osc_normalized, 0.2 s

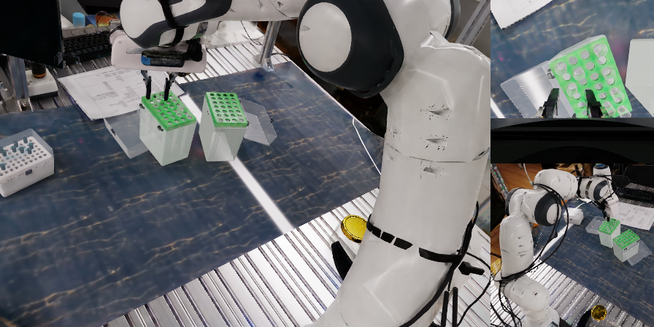R 644 52 171, -1 0 -100, -36 -93 0, 30. Camera -51 442 774, 49 -53 -69, -55 -80 23

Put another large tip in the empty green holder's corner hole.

[-0.002, 0.000, -0.043, 0.000, 0.000, 0.000, 0.23]
